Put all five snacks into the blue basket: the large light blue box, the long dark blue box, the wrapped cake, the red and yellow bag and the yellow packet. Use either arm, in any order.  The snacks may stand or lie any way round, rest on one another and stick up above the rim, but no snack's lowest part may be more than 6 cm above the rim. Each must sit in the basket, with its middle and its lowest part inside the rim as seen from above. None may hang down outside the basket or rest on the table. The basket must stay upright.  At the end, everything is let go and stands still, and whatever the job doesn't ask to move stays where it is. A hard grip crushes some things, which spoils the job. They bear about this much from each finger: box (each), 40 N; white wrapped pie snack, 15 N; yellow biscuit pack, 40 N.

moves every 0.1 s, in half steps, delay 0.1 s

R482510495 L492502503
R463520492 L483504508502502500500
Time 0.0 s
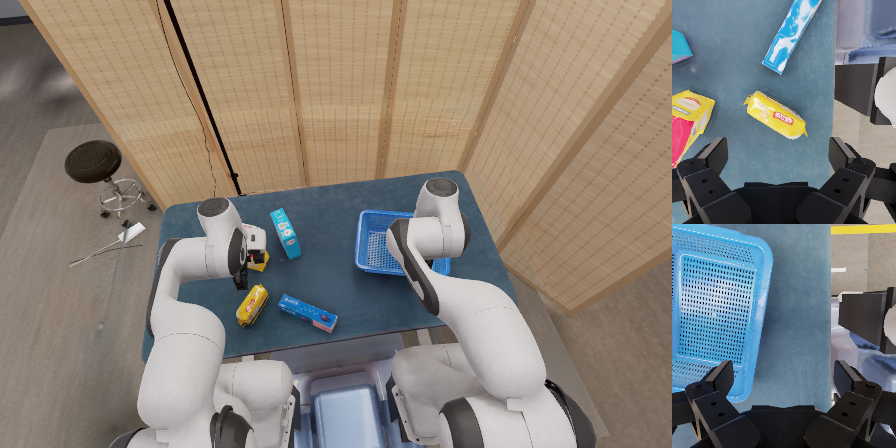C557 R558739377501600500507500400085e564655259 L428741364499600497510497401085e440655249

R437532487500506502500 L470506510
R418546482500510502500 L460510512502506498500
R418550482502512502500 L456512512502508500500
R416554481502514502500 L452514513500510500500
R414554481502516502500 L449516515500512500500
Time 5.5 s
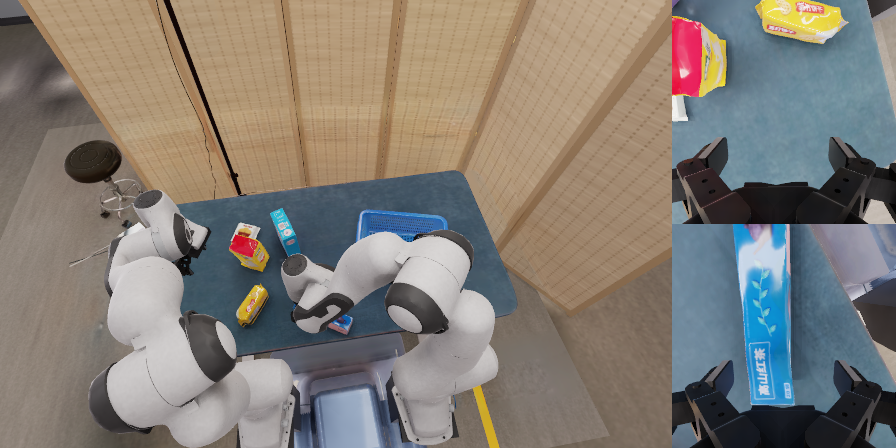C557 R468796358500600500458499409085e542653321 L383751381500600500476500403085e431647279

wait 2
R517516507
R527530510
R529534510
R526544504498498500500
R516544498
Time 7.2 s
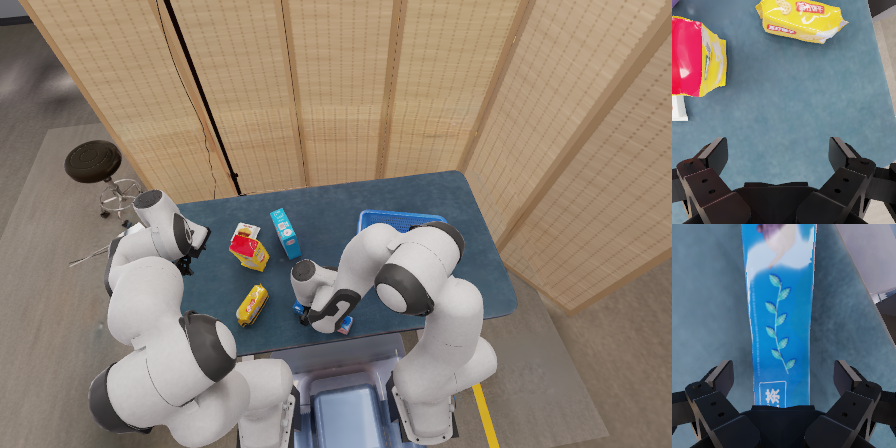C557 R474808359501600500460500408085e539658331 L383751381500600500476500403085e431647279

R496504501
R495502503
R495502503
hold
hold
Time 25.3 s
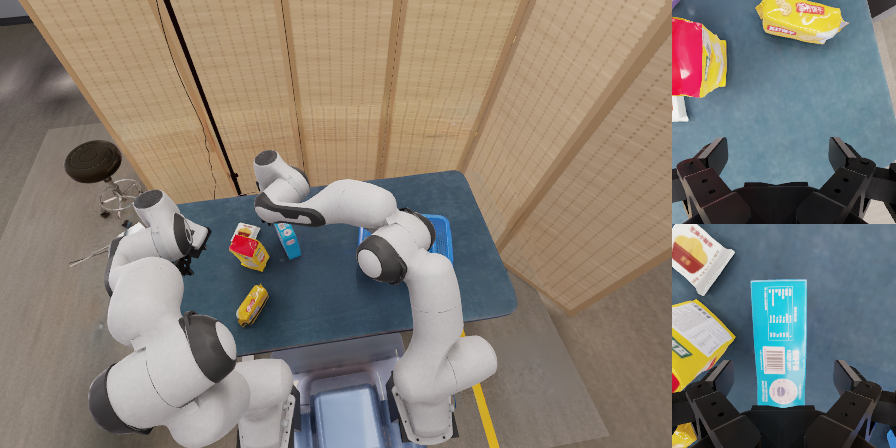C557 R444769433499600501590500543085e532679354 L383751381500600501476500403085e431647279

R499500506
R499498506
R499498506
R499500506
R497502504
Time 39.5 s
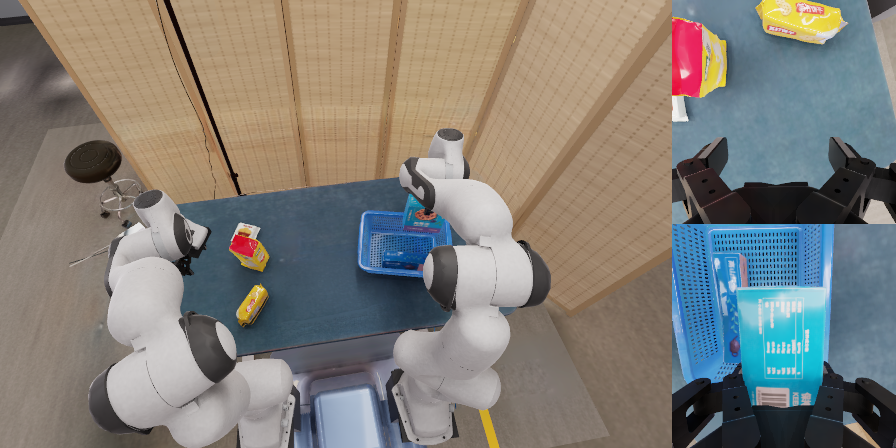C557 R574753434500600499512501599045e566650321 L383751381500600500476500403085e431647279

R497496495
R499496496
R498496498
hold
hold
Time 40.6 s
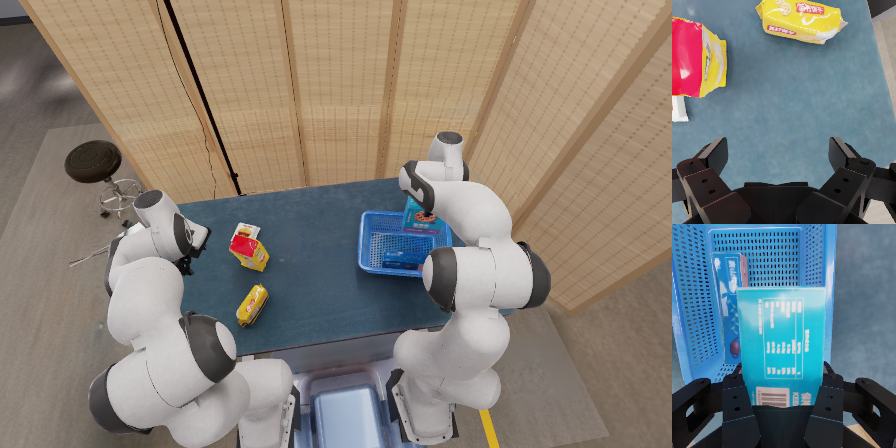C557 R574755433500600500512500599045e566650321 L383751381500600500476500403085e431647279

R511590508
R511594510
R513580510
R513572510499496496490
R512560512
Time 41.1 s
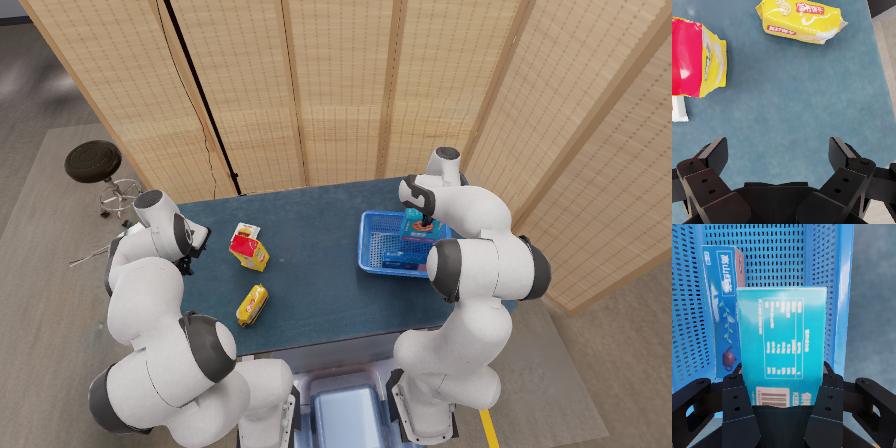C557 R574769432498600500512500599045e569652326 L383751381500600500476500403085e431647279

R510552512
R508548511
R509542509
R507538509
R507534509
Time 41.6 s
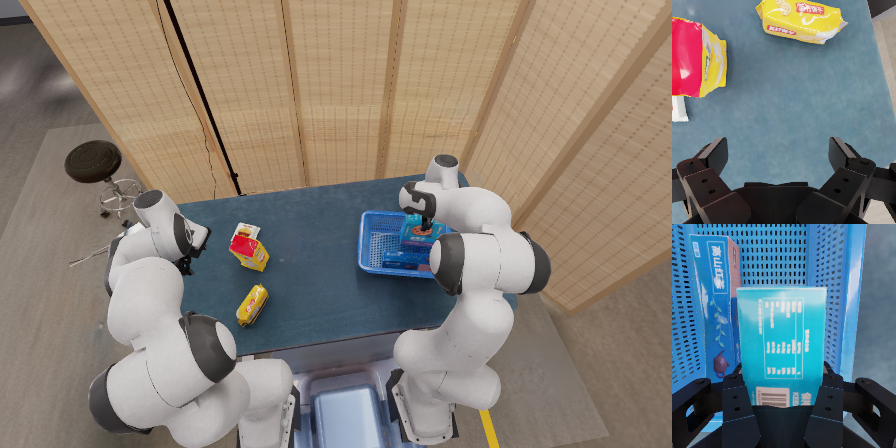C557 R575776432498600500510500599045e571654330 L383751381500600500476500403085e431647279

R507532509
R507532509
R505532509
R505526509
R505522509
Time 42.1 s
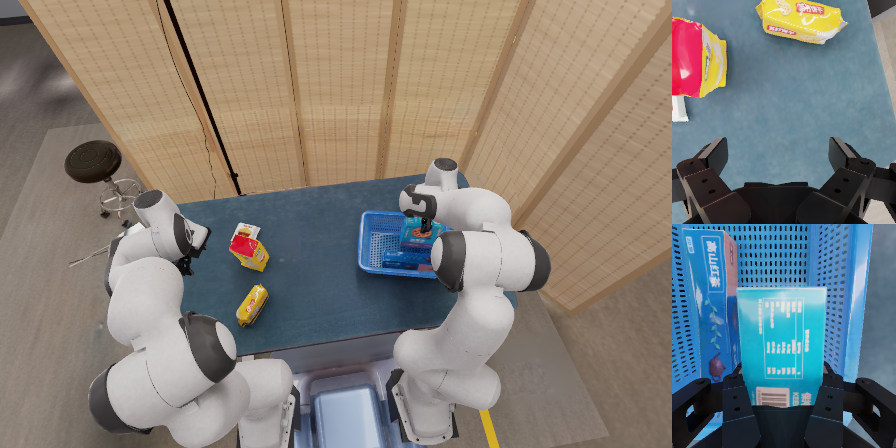C557 R575780432498600500510500599045e572655331 L383751381500600500476500403085e431647279

R505516509
R505514509
R505514509
R505514509
R503512508
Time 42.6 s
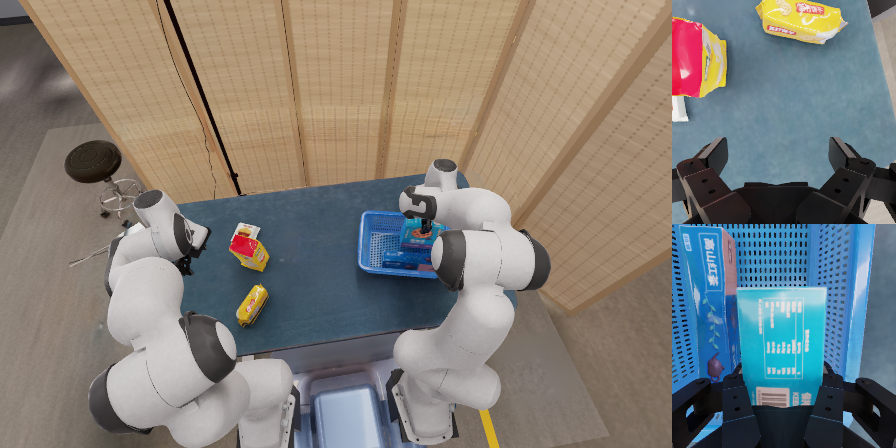C557 R575781432499600500510500599045e572656332 L383751381500600500476500403085e431647279

R501508508
R501504508
R501500508
R501496506
R502496502
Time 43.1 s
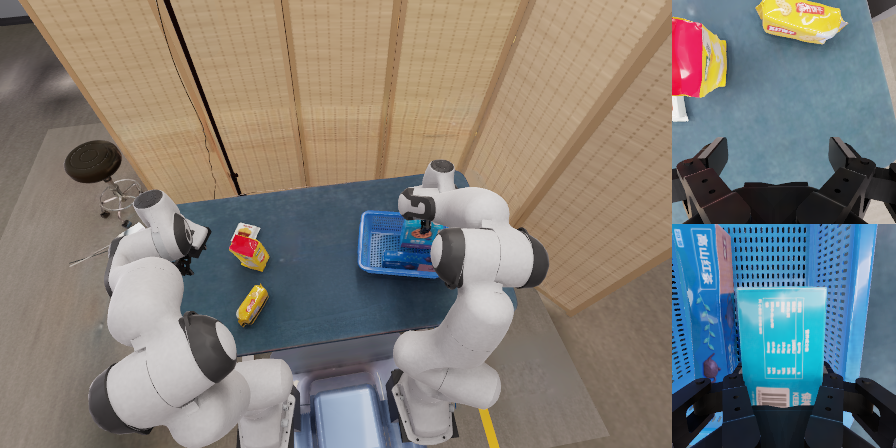C557 R575783433501600500511500599045e572656334 L383751381500600500476500403085e431647279

hold
hold
hold
hold
hold
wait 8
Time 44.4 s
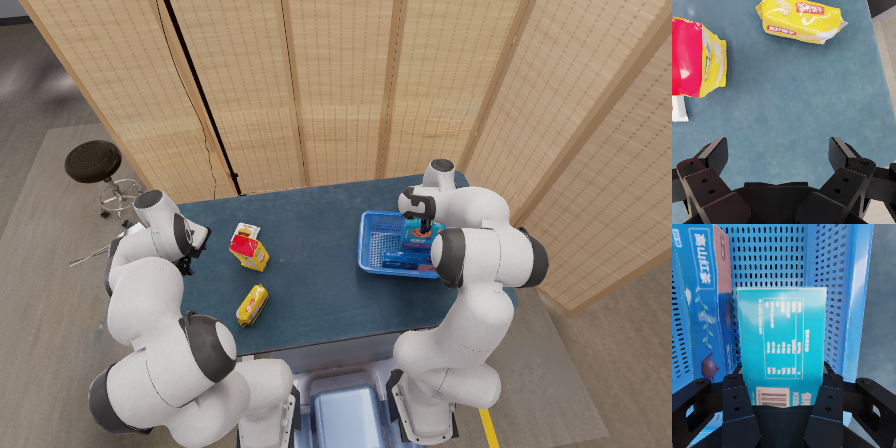C557 R576782434501600500511500599045e573656334 L383751381500600500476500403085e431647279

hold
hold
R500498500500498500527
R500498500500498500527
R500498500500498500527
R500498500500498500520
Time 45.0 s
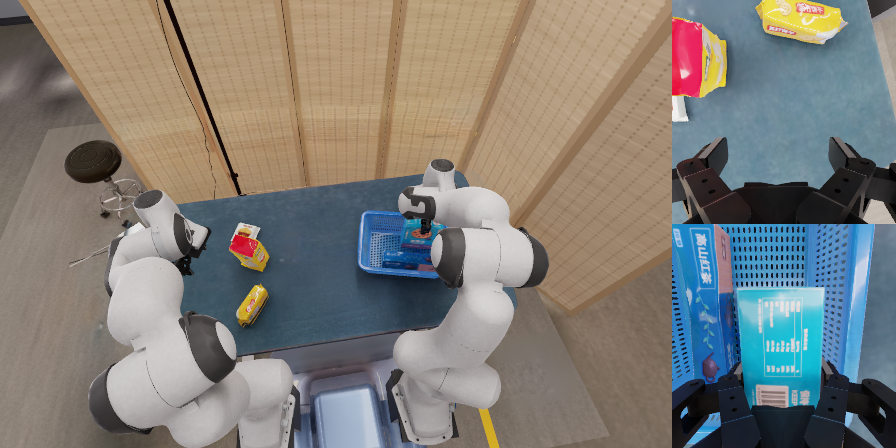C557 R576782433501600499511501599057e573656334 L383751381500600500476500403085e431647279

R498500500500498500511
hold
R498504498
R498504498
R500504498
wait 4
R500484500 L505502519
R502466500 L508504540
R511442494500502500500 L514508567
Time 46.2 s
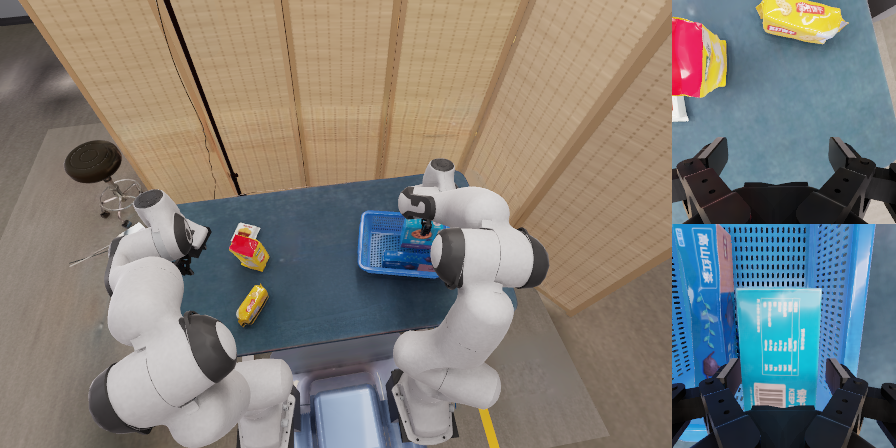C557 R575782433501600499510501600072e572656333 L383751382500600500476500403085e431647280

R520420489502504502500 L519512590
R522418485502506502500 L520516594
R532420476502510502500 L519520602
R539428467502514502500 L519522606
R546436460501518504500 L516522610
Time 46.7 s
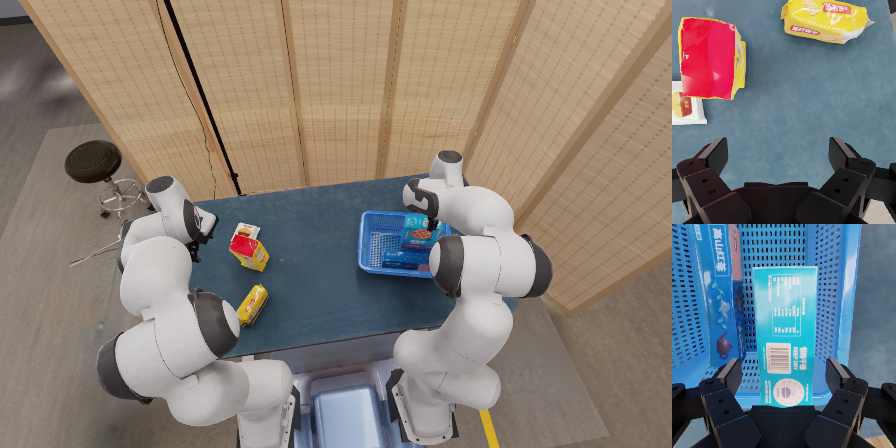C557 R580771431502600499512501599072e570653327 L386752394500600499475499403085e430647291

R536456465501514504500 L510516584
R540462459501516504513 L509518586
R545466454501518504513 L511520591504494501500
R554466449501520504510 L515522601504494499500
R540472459502516502500 L512520583
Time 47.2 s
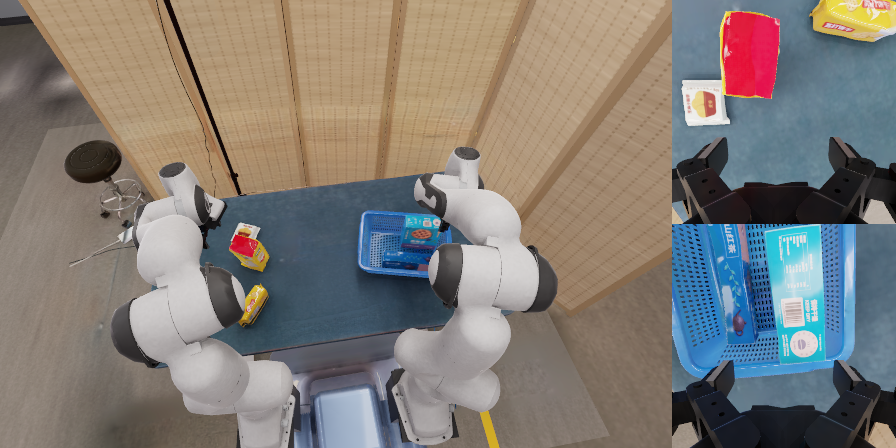C557 R589763426502600499521501598084e568650320 L389755408500600499475499403085e430649305

R545472458504516503500 L511526587
R545474454504518503500 L511530589
R554472447503520505500 L514532599
R541476458501516504500 L510526580
R545478458503518505500 L510534582
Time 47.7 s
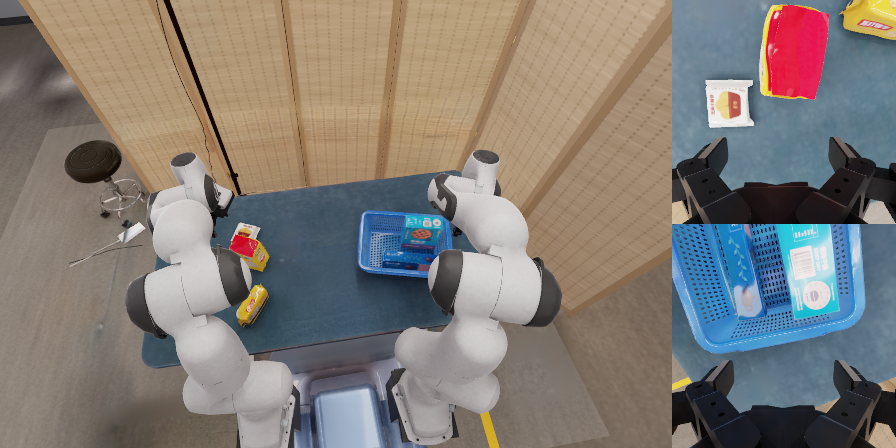C557 R600759418502600498531501595085e567649314 L392760422501600499475499403085e430653318

R547480456504518503500 L510540584
R556480452504520503500 L511546593504496501500
R540482459503516505500 L507536576504496503500
R543482458503518505500 L507548574504496503500
R547480456503518505500 L508558572506494501500
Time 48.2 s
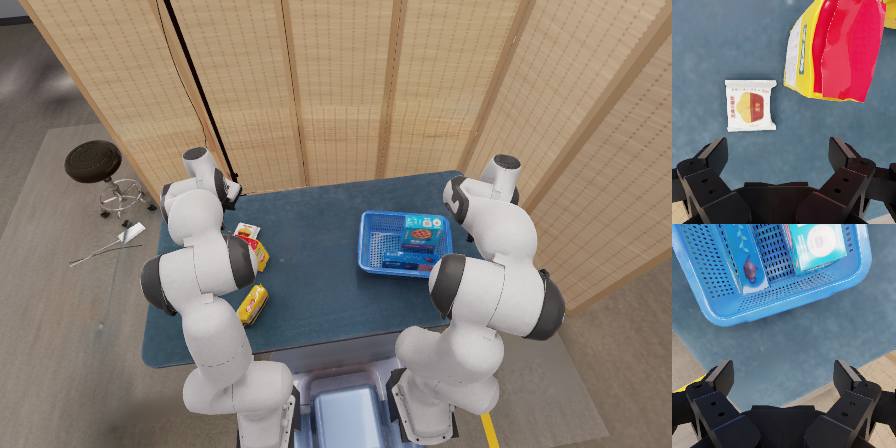C557 R611757411502600498540501591085e567648310 L395768433501600498475498403085e430660329

R556480452503520505500 L507568574506494501500
R563478447504522503500 L504582565506496501500
R564478447504524503500 L502592555506496501500
R563480447504522503500 L501594547506496501500
R542484462504516503500 L499568536506496501500
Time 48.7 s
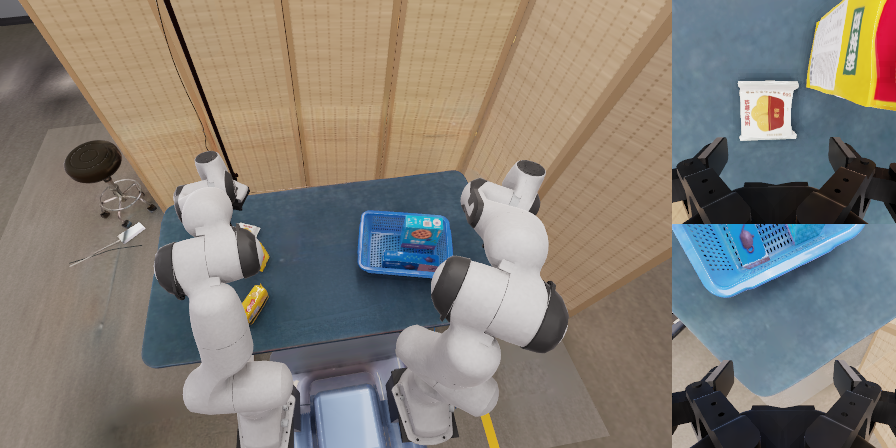C557 R623754402502600498551501586085e567647307 L397782441500600498476498403085e429667339

R535484467504514503500 L496558530506496501500
R531486470504512503500 L494548525506496501500
R528486472504510503500 L493542521506496501500
R528486474504510503500 L495540519506496501500
R524488477504508503500 L495534519506496499500
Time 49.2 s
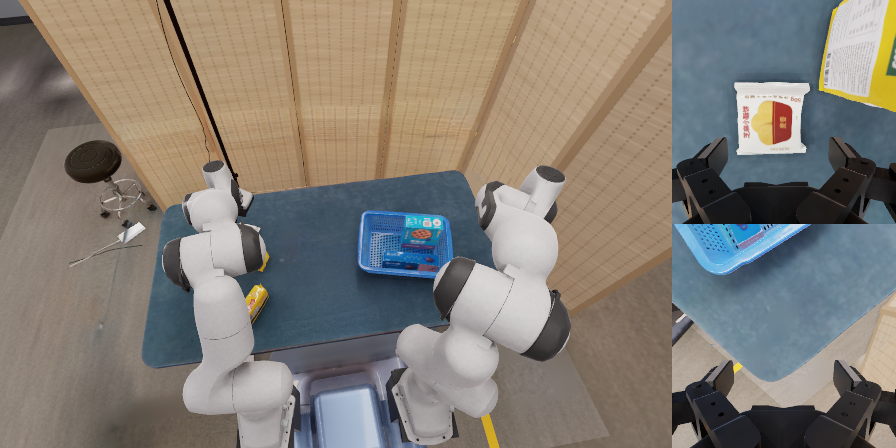C557 R631753396501600498558501582085e567647305 L397794443500600497476497403085e429673345

R519488481504506503500 L497528520508496499500
R514490486 L495522519508498501500
R512490488 L495518519508498501500
R510490487 L495516518506498501500
R512488488 L497516518506498501500
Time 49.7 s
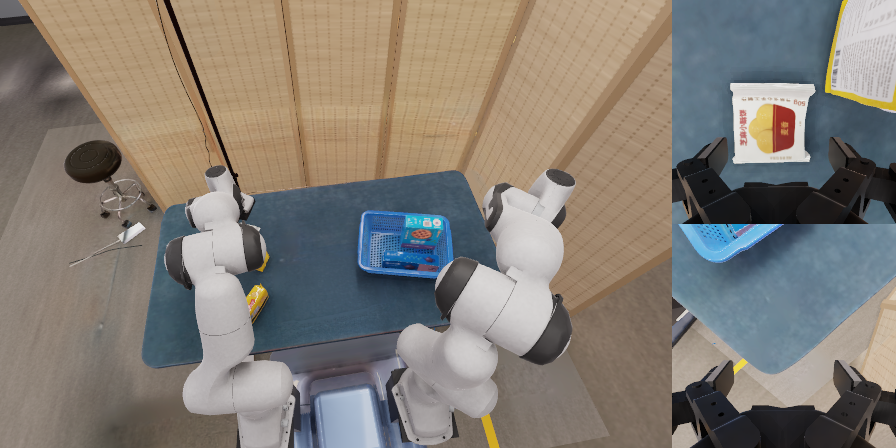C557 R635752393501600499560500580085e567647305 L397799443500600497477497403085e429676348

R512488490 L495514518506498499500
R507488491 L495510518506498499500
R503490494 L495504518508498499500
R500490498 L495500518508498501500
R498490500 L495498518508498501500
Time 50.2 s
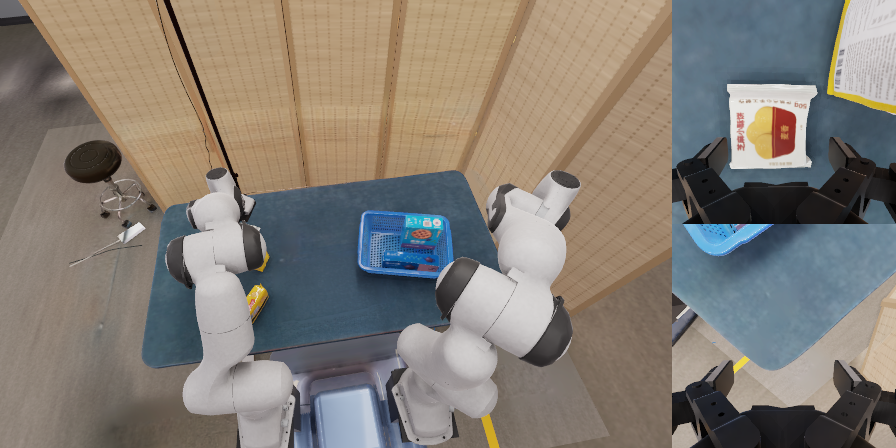C557 R637752392501600499560500580085e567647304 L397802443500600497477497403085e428677349

R498492500 L498496516506498501500
R498490500 L498496516506498501500
R498492500 L498498514
R498494502 L499500510
R498496502 L499500506
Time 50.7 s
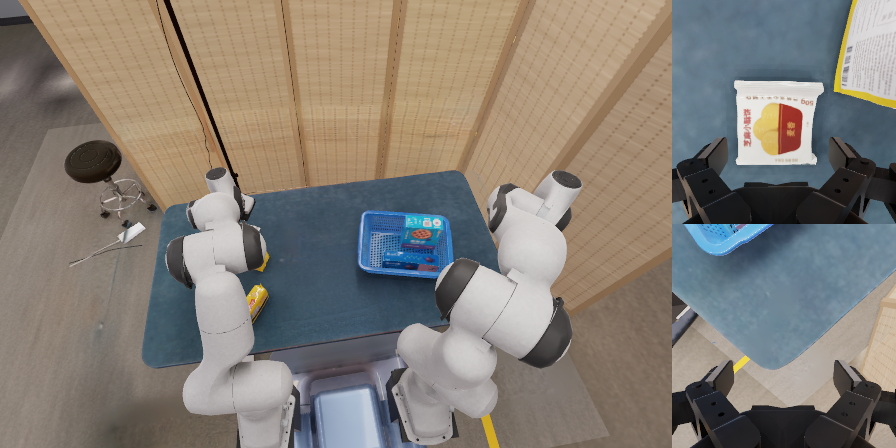C557 R637751391501600499560500580085e567647304 L396802445500600500478500403085e428678349

R497500504
R497502504
R497502504
hold
hold
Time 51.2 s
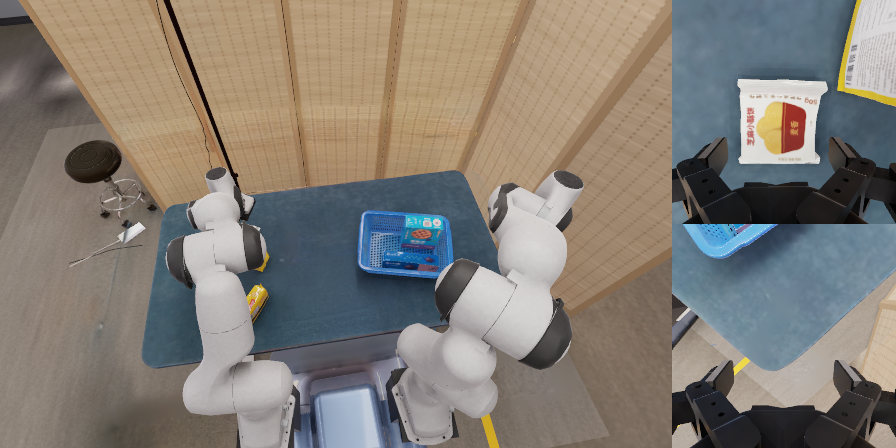C557 R637750392500600500560500580085e567647303 L396802445500600500478500403085e428678349

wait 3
L500506498
L502512498
L502518498
L502520498
L504522501
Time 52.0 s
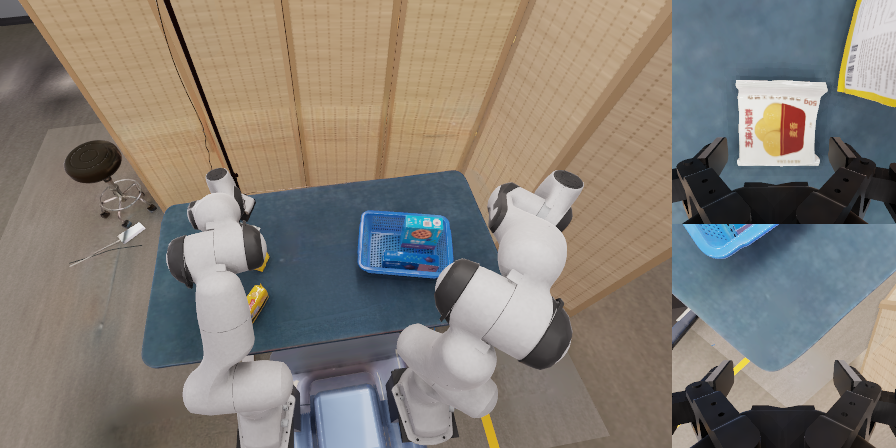C557 R637750392500600500560500580085e567647303 L396803445500600500478500403085e428678349

L504522501
L504522503502502500500
L504516503
L504516503
L504516501
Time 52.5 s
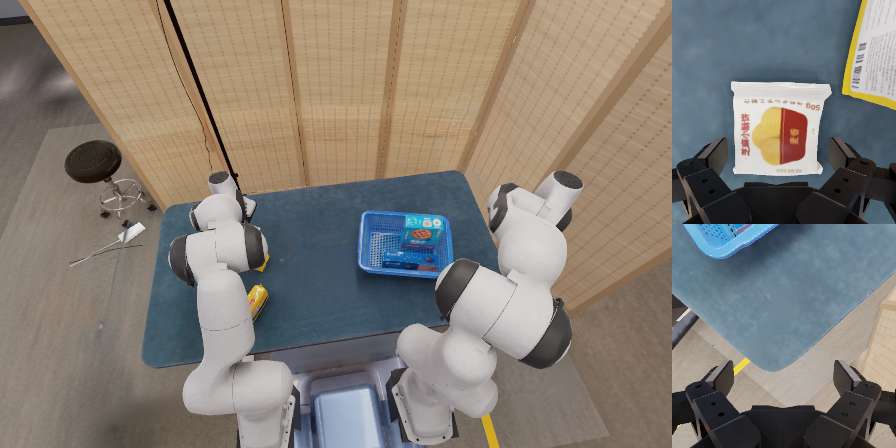C557 R637750392500600500560500580085e567647303 L396807445500600500478500403085e428680351

L504518501
L502520500
L502522500
L502522502
L502522502
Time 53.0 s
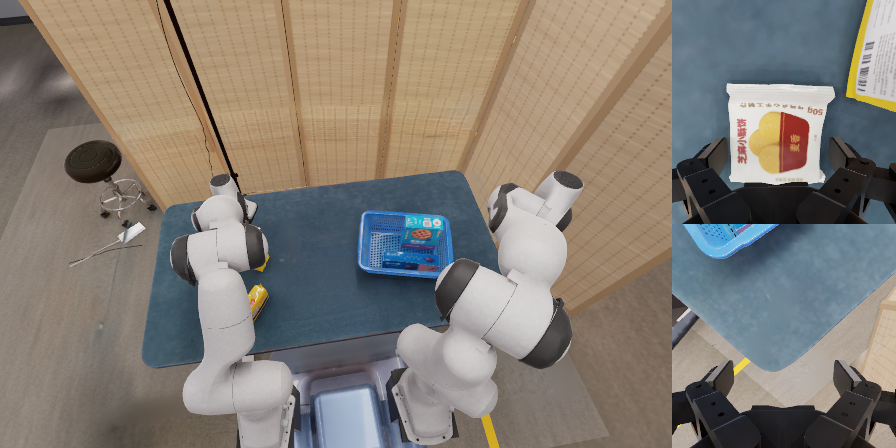C557 R637751392500600500560500580085e567647303 L397810445499600500478500403085e428682352

L502518502
L501518504
L501518504
L501520504
L501516504
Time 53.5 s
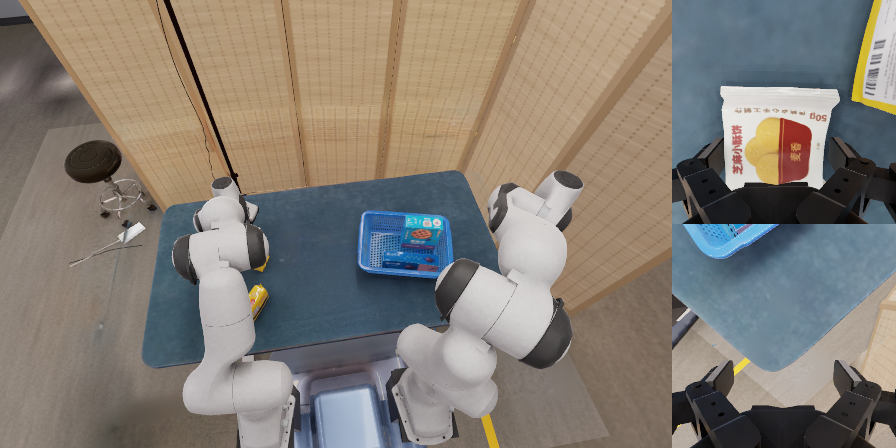C557 R637750392500600500560500580085e567647303 L397814445499600500478500403085e428684353

L501510504
L499504504
hold
hold
hold
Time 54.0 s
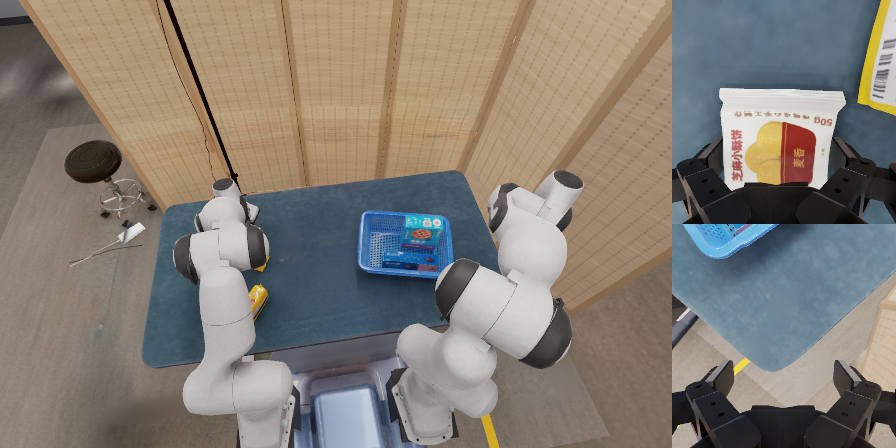C557 R637750392500600500560500580085e567647303 L397815445499600500478500402085e428685354

hold
hold
hold
hold
hold
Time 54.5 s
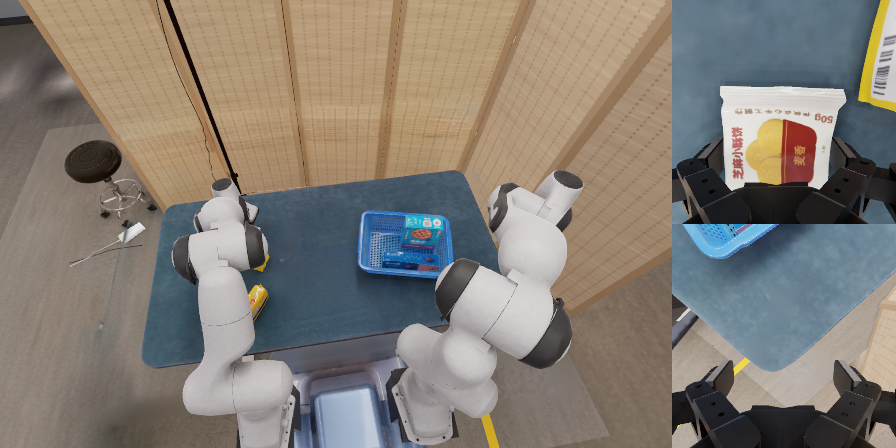C557 R637750392500600500560500580085e567647303 L397815445500600500477500403085e427685354

hold
hold
hold
L500500498500502500487
L500500498500502500487
L500500498500500500490
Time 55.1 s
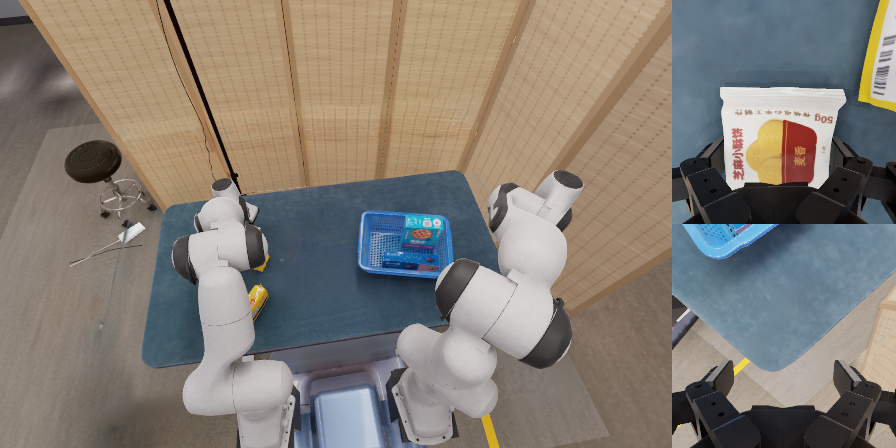C557 R637750392500600500560500580085e567647303 L397815445500600501476500403078e427685354

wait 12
L500490498
L500478498
L500452498
L500426498
L501392496
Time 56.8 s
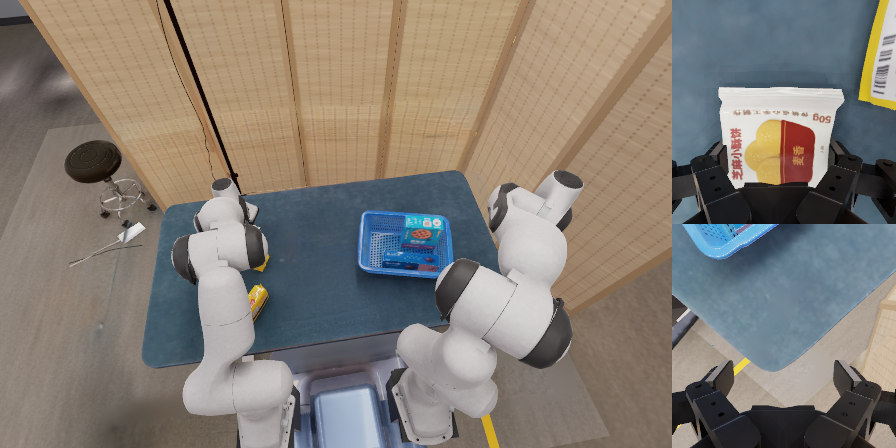C557 R637750392500600500560500580085e567647303 L397814446500600501476501403072e427684353

L501366490
L500362484
L499368480494500501500
L497408477493500503500
L498444475491500505500
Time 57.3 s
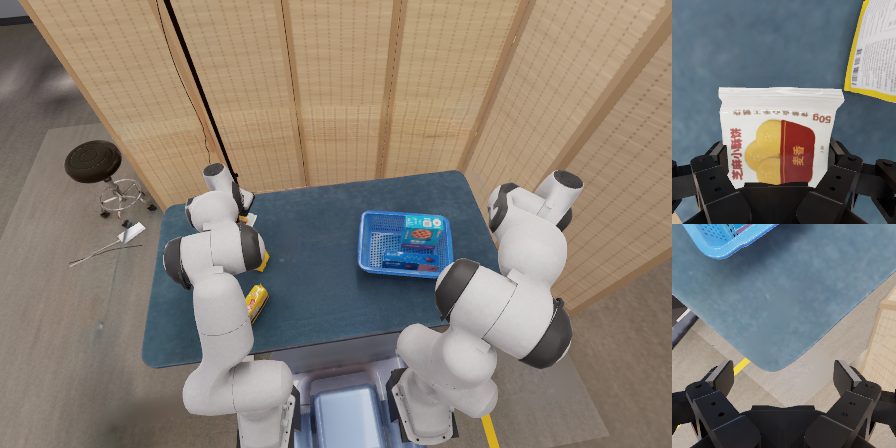C557 R637750392500600500560500580085e567647303 L397795448502600503477504403072e428676347

L495474477491500505500
L495490479491500505500
L495492481493500507500
L494488485493500507500
L496486489495500505500
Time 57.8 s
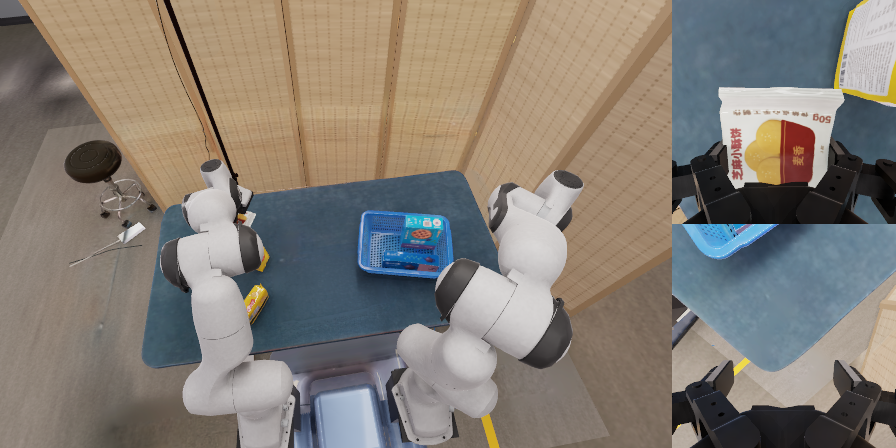C557 R637750392500600500560500580085e567647303 L397792446502600502476502403072e428673345

L497486492
L499488496
L498492498
hold
hold
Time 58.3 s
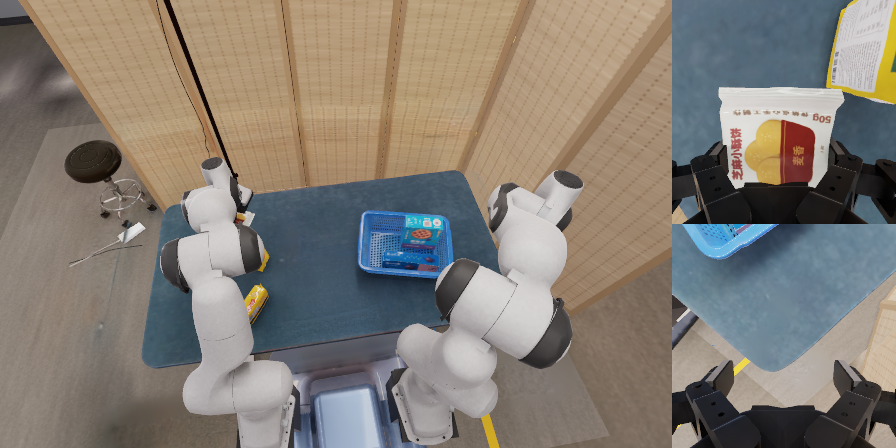C557 R637750392500600500560500580085e567647303 L397789445500600500476500403072e429672344

L502504498
L502504500
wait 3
L499472504
L499442504
L500396502
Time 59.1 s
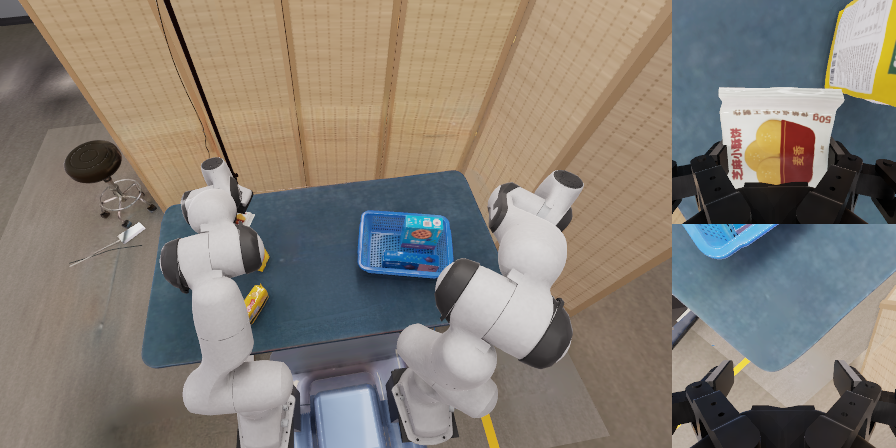C557 R637750392500600500560500580085e567647303 L397789445500600500476500403072e429671343

L500358500
L527348496500498500500
L554352490500494500500
L579396485500490500500
L594440482498484500500
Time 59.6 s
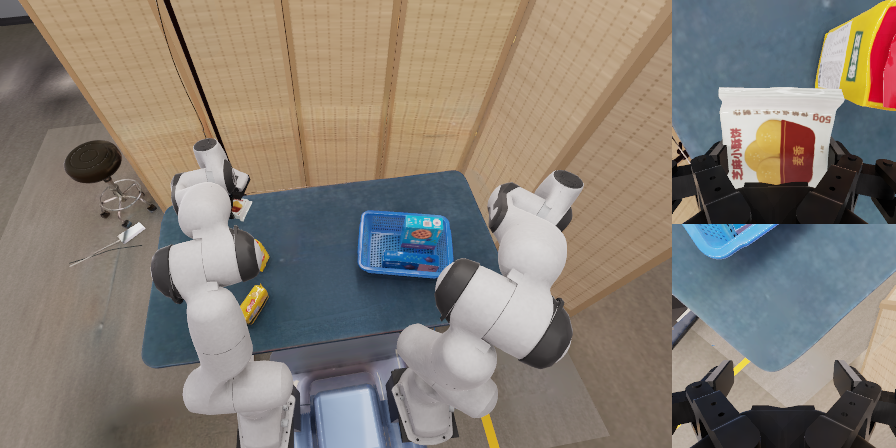C557 R637750392500600500560500580085e567647303 L401765445500600501478501402072e430664335

L599476476498482500500
L574498477496484501500
L572504476498482502500
L572502476498478500500
L582498478500474500500
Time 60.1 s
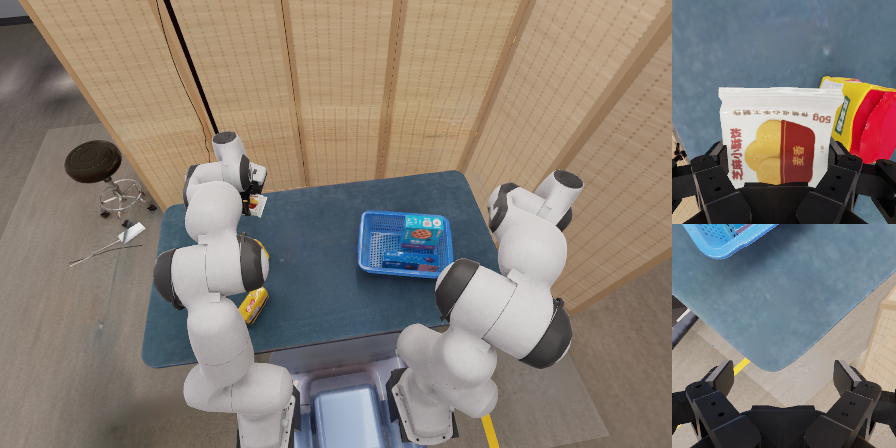C557 R637750392500600500560500580085e567647303 L417760442500600500489500401072e435659329

L569496482502478500500
L575496483502478500500
L579496483504476501500
L586496482504472501500
L571498486504478501500
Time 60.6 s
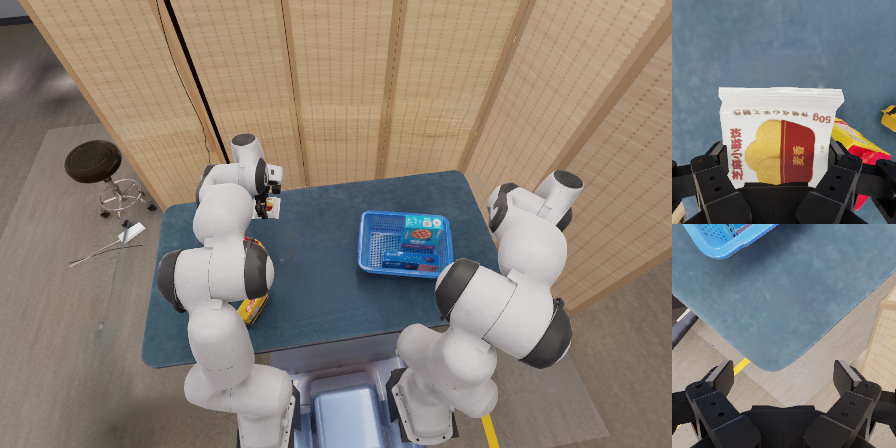C557 R637750392500600500560500580085e567647303 L432759438500600498505498400072e439657326

L575498487504478501500
L577498487504476499500
L585498486504472499500
L570498490504478499500
L574498489506476501500
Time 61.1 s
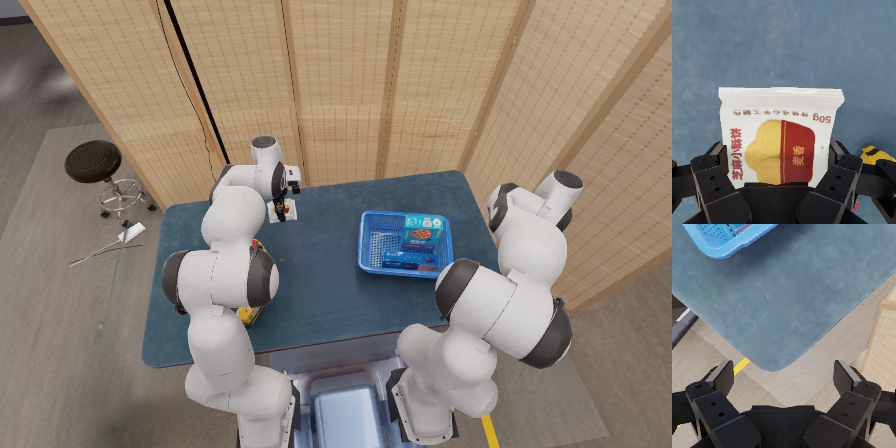C557 R637750392500600500560500580085e567647303 L447759434500600498521498402072e442656323

L578498489506474501500
L587498487506472501500
L572498488504478499500
L574498489504478499500
L576498489504476499500
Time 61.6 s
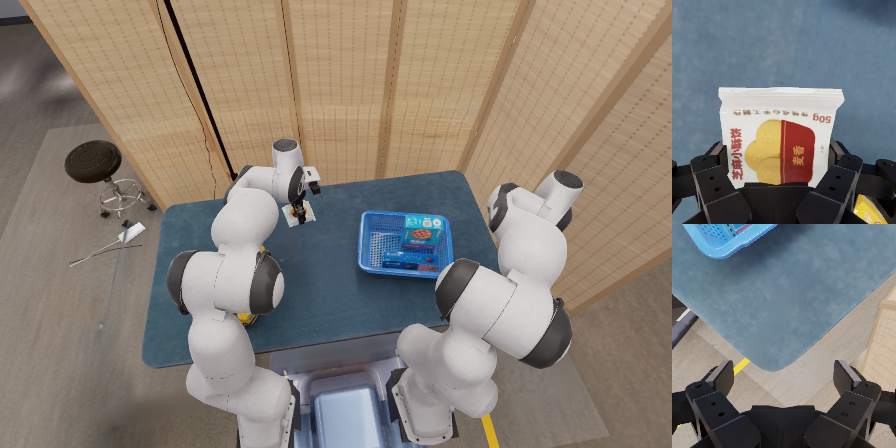C557 R637750392500600500560500580085e567647303 L462759431500600498536499407072e445655321

L585498488504472501500
L572498492504478501500
L576498491504478501500
L580498492504476499500
L588496491504472499500
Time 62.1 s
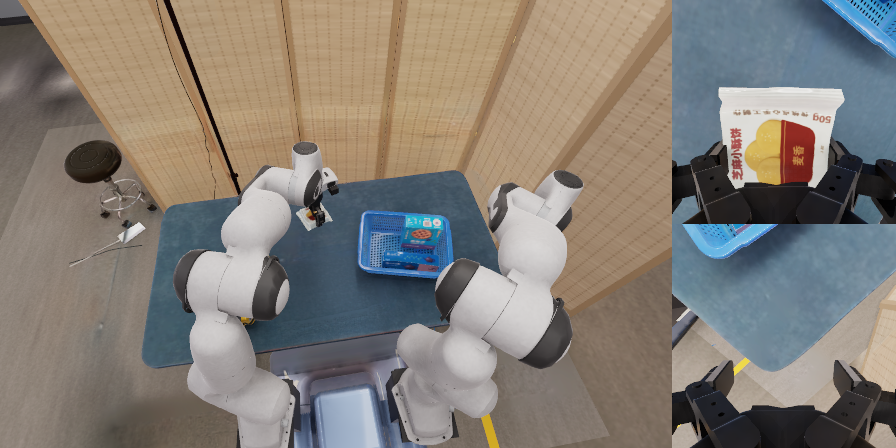C557 R637750392500600500560500580085e567647303 L476759428499600498550499413072e448655320

L574496495504478499500
L577496497504476499500
L581496498504474499500
L589496499504472499500
L576496505504478499500
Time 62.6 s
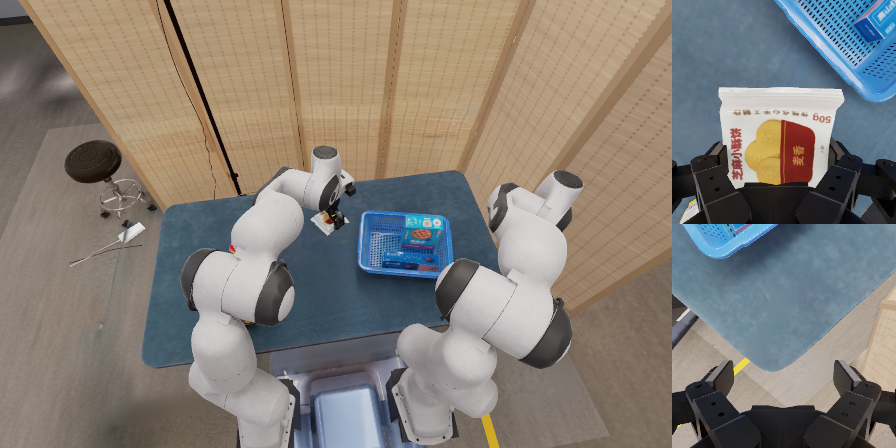C557 R637750392500600500560500580085e567647303 L490759423500600498563499423072e451655319

L582496506504478501500
L586498509504476501500
L596500508502472500500
L583504510502478500500
L586506509500476500500
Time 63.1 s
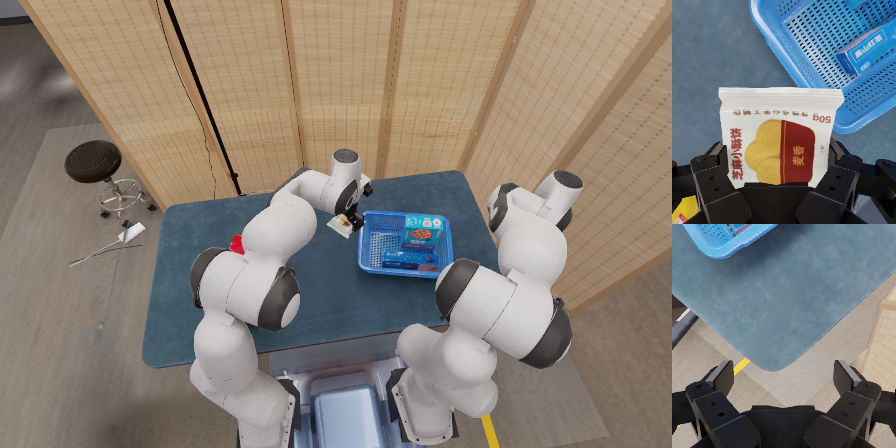C557 R637750392500600500560500580085e567647303 L505757419500600500575500433072e454655318

L588506507500474500500
L596504506500472500500
L582502508498478500500
L586502507498478500500
L590504505498476502500
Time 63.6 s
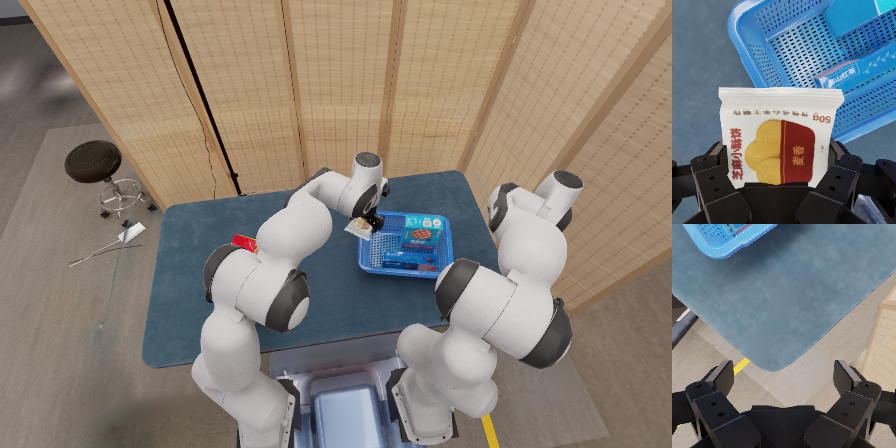C557 R637750392500600500560500580085e567647303 L520758417500600501584500446072e459657320

L599504502498472502500
L584504504498478502500
L588504505498476502500
L592504506498474500500
L600504505498472500500
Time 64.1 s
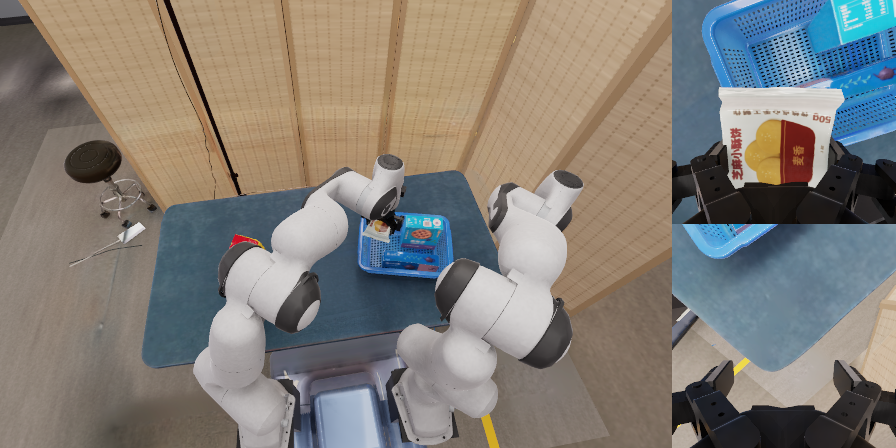C557 R637750392500600500560500580085e567647303 L535757413500600501592500461072e465661322

L586504507498478500500
L590506503498478502500
L592506504498476502500
L603506503498472502500
L588506505498478500500
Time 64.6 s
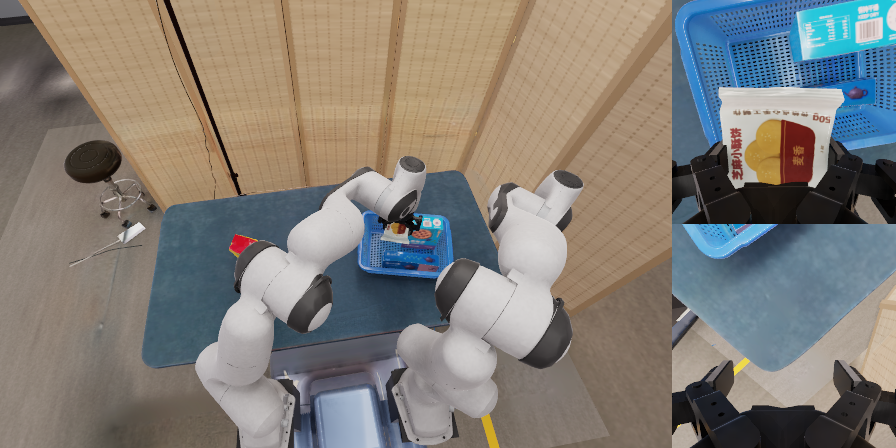C557 R637750392500600500560500580085e567647303 L548757411500600500597500475072e471664323

L592512506498480500500
L594516504498482500500
L603518503498482500500
L588518505498486500500
L582538504498490500500
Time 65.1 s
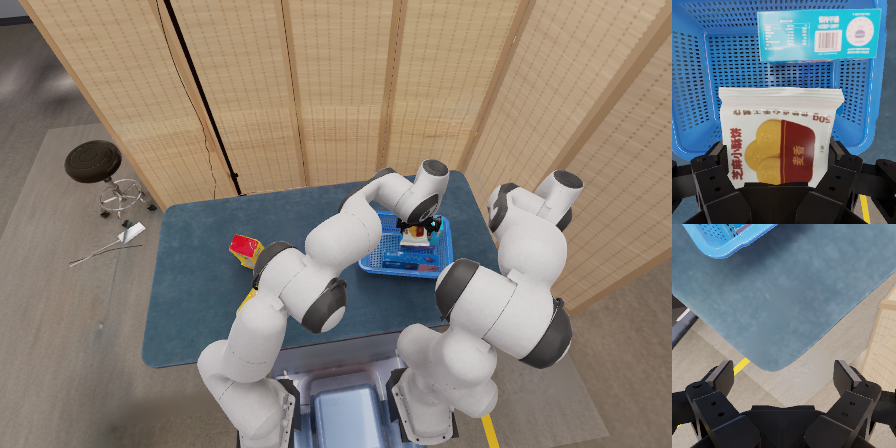C557 R637750392500600500560500580085e567647303 L563758408500600500599500487072e479670325

L576558507498492500500
L574574507498494500500
L559562511
L544566515
L532562519
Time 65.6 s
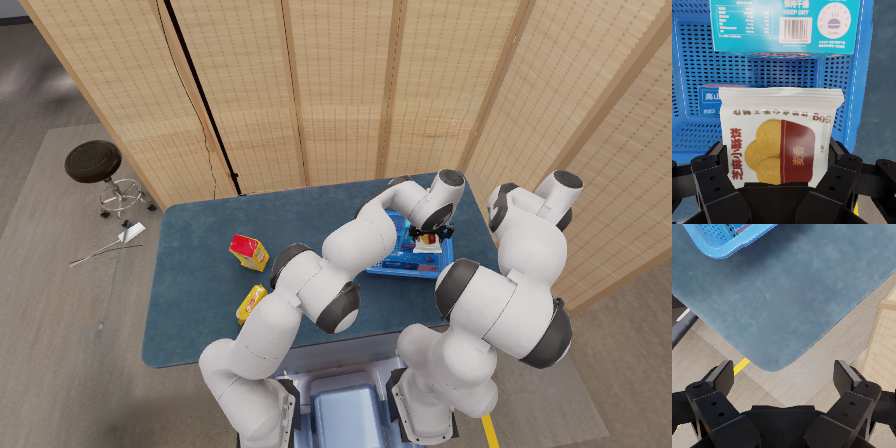C557 R637750392500600500560500580085e567647303 L573766405499600499600501492072e486678328

L523560520
L521556519
L519550519
L518542517
L516536516
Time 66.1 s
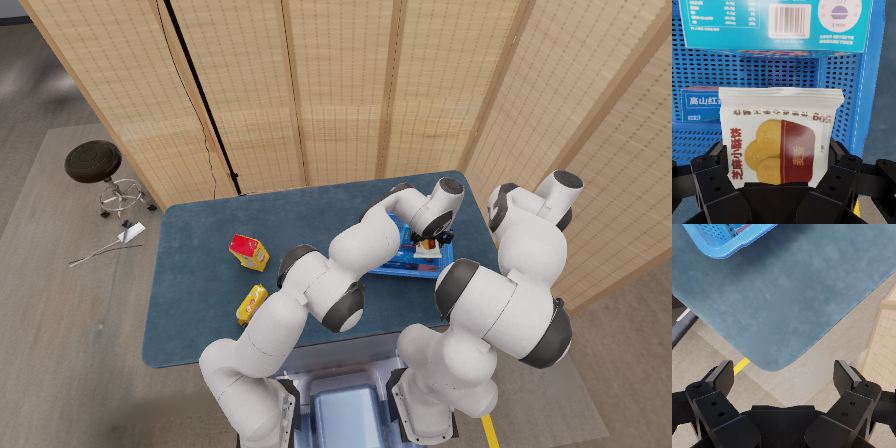C557 R637750392500600500560500580085e567647303 L575775406498600499600502492072e488682330

L516532515
L516530515
L514532514
L514532514
L514528514
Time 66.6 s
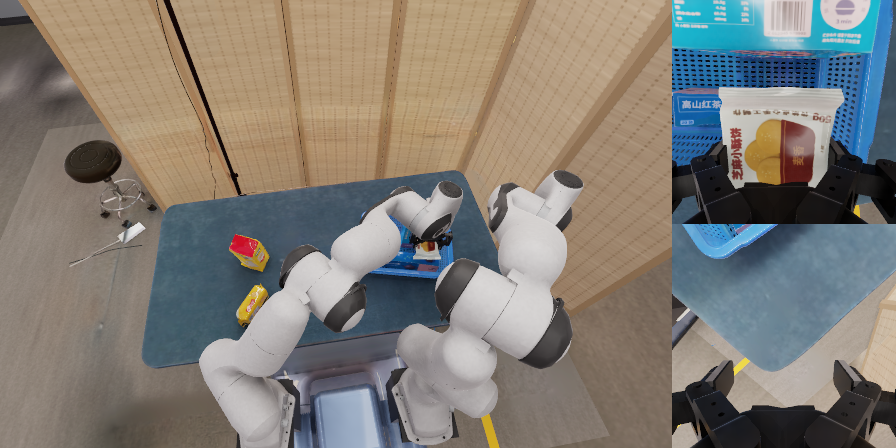C557 R637750392500600500560500580085e567647303 L575779406498600499600502492072e489684330

L512522512
L512516512
L512514512
L512512512
L512512512
